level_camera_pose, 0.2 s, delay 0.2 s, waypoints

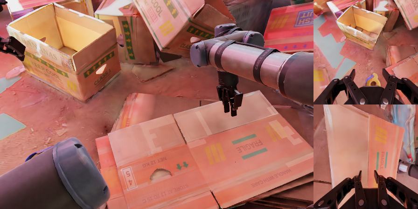R 284 726 716, 15 91 -39, 31 -42 -85, 44. L -446 453 675, 4 88 48, 100 0 -9, 87. Camera 867, 0 69 72, 100 0 0
R571681429515591461531458415044 L389613419504588548600500491087

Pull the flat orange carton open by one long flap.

R567681439515590460531457415044
